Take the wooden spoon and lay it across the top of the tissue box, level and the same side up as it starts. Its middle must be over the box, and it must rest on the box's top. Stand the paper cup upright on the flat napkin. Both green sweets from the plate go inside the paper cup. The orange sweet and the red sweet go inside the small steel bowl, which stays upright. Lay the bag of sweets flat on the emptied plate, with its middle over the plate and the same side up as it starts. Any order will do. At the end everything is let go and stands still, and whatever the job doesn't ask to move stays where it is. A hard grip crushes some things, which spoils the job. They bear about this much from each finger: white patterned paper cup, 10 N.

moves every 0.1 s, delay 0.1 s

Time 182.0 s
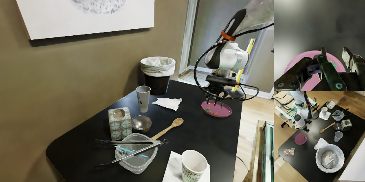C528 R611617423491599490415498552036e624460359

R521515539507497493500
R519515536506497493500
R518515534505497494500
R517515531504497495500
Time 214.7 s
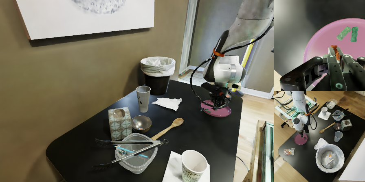C528 R624631429500600499475501597008e616471372

R501491495
R502495497
R502495499
R501495500
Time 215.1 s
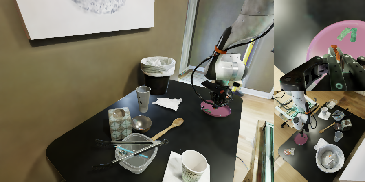C528 R624630428500600498475502597008e617469370

R500495501
R500496501
R500498501
hold
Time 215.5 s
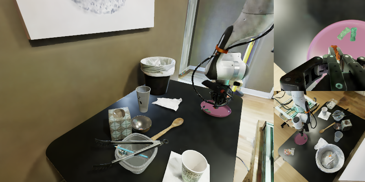C528 R624629428499600499475501597008e618468369

R501501501
R501502502
R501502501
R501502501
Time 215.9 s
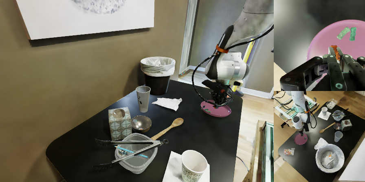C528 R624628428500600500475500597008e618468368

R500502501
R500502501
R500502501
R500502501
R500502501
R500502501
R500502501
R500502501
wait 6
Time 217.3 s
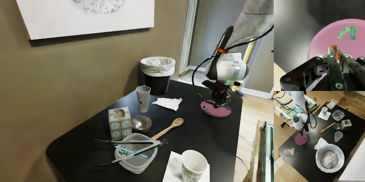C528 R624629428500600500475500597008e617468369

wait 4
R490498497
R479496494
R467493490
R460491488
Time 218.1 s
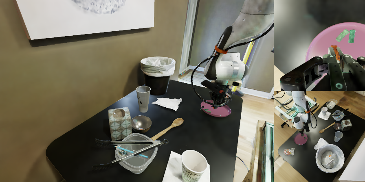C528 R620629428500600500475500597008e615468368

R458489486
R459486485500500501500
R462484484499500502500
R463483483
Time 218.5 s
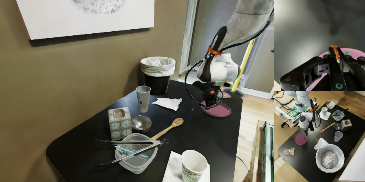C528 R606628425500600500474500597008e610468364

R464483482498500503500
R463483480498501503500
R463484480498501503500
R461485479497501503500
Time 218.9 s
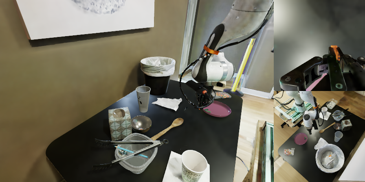C528 R594626422498600501474499597008e607466360

R460486479497500503500
R460486480497500503500
R459486482497500503500
R459486483497500503500
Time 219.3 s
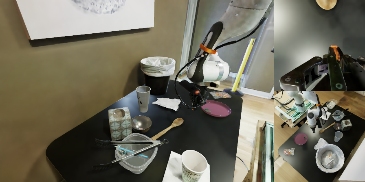C528 R581624418496600500474499597008e605465356

R458487484497500503500
R458488484497500503500
R458488484497500503500
R459489485497501502500
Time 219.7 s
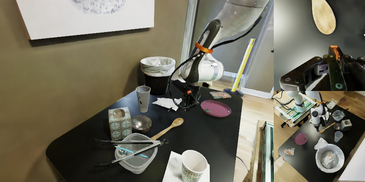C528 R568622414494600499474499597008e602465353

R459489485497501502500
R459490485497500502500
R459491486498500502500
R459493486
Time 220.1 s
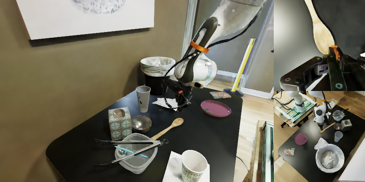C528 R555620410491600499474499597008e600465351

R459494487497500501500
R459495487497500501500
R459496488
R460497489498500501500
